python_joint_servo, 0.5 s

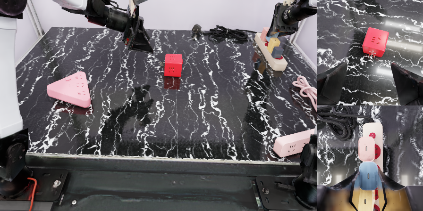R joints -15 140 118 -19 -15 -6, 618 -426 78, 77 7 -63, 1 -100 -10, 27. L joints -15 118 82 -6 55 35, 447 54 117, 20 -90 -39, -98 -22 2, 83. Camera -201 4 464, 71 1 -70, 3 -100 1
right.servo_j([-0.255, 2.452, 2.058, -0.337, -0.258, -0.106])
right.gripper.move(0.027)
left.servo_j([-0.268, 2.056, 1.425, -0.109, 0.959, 0.619])
left.gripper.move(0.083)

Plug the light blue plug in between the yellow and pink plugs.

right.servo_j([-0.248, 2.480, 2.009, -0.348, -0.234, -0.123])
right.gripper.move(0.014)
left.gripper.move(0.084)
